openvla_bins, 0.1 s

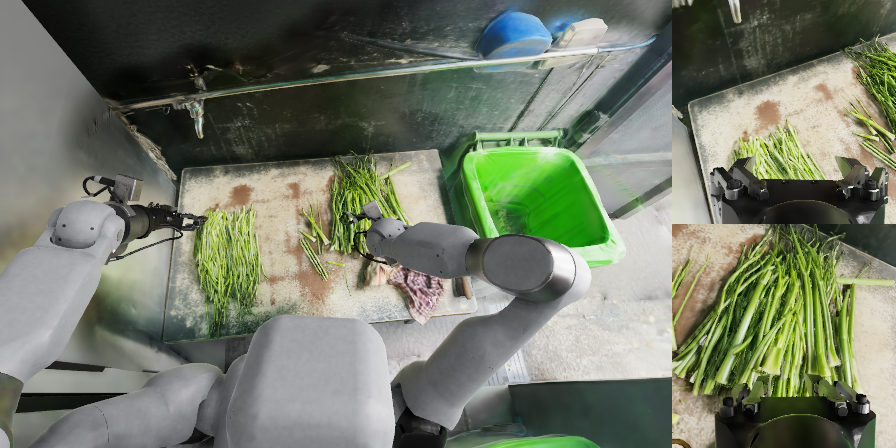R 128 14 1098, 2 -6 100, 89 -46 -5, 37. L -364 -26 858, 18 -12 98, 95 28 -14, 88. Camera 1112, 1 -41 -91

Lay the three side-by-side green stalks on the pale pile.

101 143 134 122 120 127 110 128 128 128 128 128 128 255
